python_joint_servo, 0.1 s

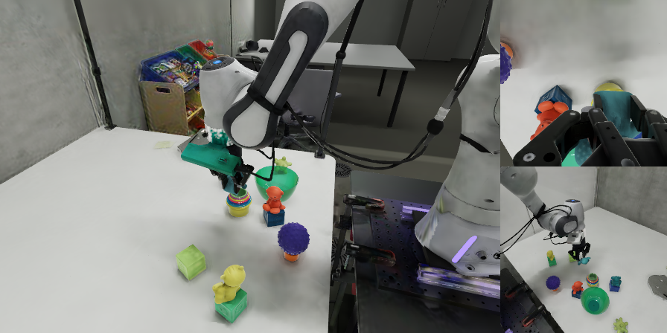R joints 19 25 -21 -130 0 153 104, 536 -40 171, 0 -14 -99, 98 -22 3, 35. Camera 326 550 640, 21 -81 -54, -97 -26 0
arm.servo_j([0.339, 0.435, -0.359, -2.268, 0.005, 2.671, 1.811])
arm.gripper.move(0.035)

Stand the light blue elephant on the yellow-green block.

arm.servo_j([0.529, 0.536, -0.452, -2.158, -0.158, 2.562, 2.015])
arm.gripper.move(0.001)
